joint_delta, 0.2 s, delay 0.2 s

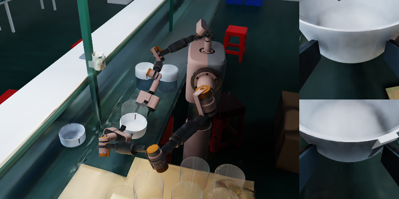R joints -34 83 9 -100 35 54 20, 385 102 177, 33 69 -65, 94 -33 13, 70. L joints 20 42 5 -71 34 -70 -67, 446 278 173, -21 -82 -53, -94 32 -12, 69. Camera 108 1615 1360, 12 -82 -56, -99 -14 0

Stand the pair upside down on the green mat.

R515518488452410559522496 L530471454459477524580497
